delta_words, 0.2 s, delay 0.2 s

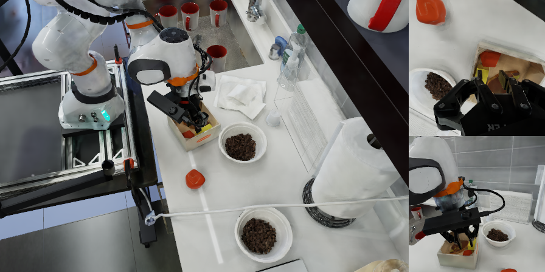R -33 880 615, 12 99 -12, -69 17 70, 39. Camera 942, 0 84 55, 100 0 0

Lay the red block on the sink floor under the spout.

R right 3 down 13 cw 1
